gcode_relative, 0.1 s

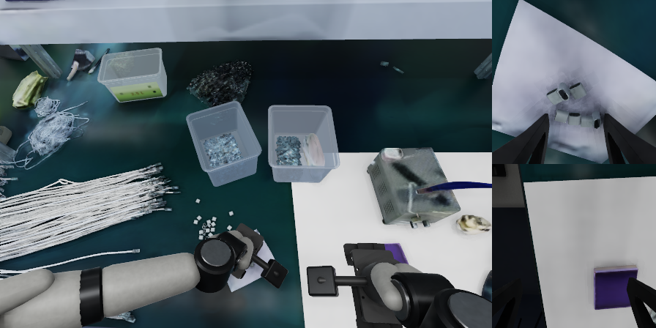R 289 -179 149, -5 1 -100, 100 -1 -5, 89. L 364 45 15, -1 0 -100, -85 53 1, 47. Camera 259 10 669, 49 4 -87, 3 -100 -3

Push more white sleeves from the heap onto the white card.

T1 G91 G1 X0.0 Y0.0 Z0.0 A0.0 B0.0 C0.0 S89.2
T2 G91 G1 X0.1 Y0.3 Z2.1 A0.0 B0.2 C0.1 S47.2
